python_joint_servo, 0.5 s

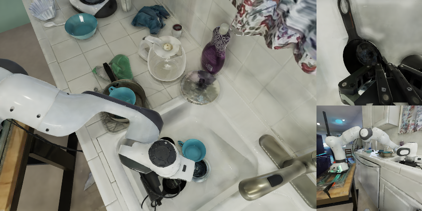R joints -9 67 -11 -59 16 132 -47, 771 -203 43, 11 1 -99, -43 90 -4, 3. Camera 713 -328 896, 3 45 -89, 100 -6 0
arm.servo_j([-0.153, 1.176, -0.186, -1.036, 0.285, 2.307, -0.817])
arm.gripper.move(0.003)

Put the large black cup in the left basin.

arm.servo_j([-0.147, 1.116, -0.189, -1.096, 0.279, 2.305, -0.819])
arm.gripper.move(0.029)
